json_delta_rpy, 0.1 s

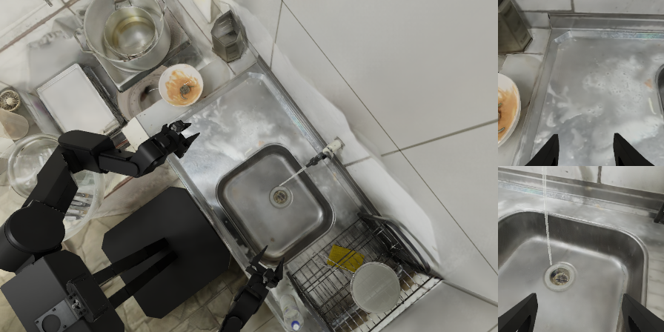R 441 -230 276, 86 31 -42, 33 -94 0, 64. L 463 259 321, 82 9 -57, 10 -99 -2, 40. Camera 489 -26 1287, 6 8 -99, 81 -58 0

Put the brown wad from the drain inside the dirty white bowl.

{"right": {"grip": 0.65}, "left": {"position": {"x": -0.3, "y": 0.3, "z": -1.0}}}
